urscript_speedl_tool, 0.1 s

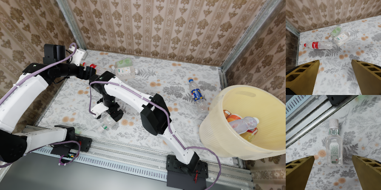R -174 648 295, -14 97 -19, -74 2 68, 90. L -288 506 484, 32 66 68, 90 0 -43, 76. Camera 751, 0 84 54, 100 0 0

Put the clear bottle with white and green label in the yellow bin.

speedl(in_tool([-0.021, 0.002, 0.152, 0.07, 0.00, -0.07]), a=5) # right
rq_move(10) # right
speedl(in_tool([0.000, 0.000, 0.000, 0.00, 0.00, 0.00]), a=5) # left
rq_move(48) # left
